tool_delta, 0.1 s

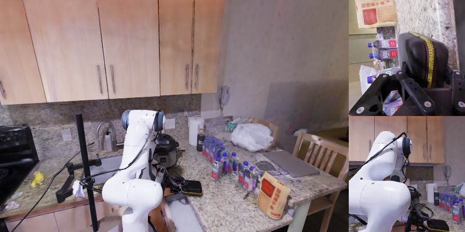R 79 794 926, 96 29 -5, -29 96 3, 61. Camera 836, 0 29 96, 100 0 0

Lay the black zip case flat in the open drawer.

R518467486495517505460
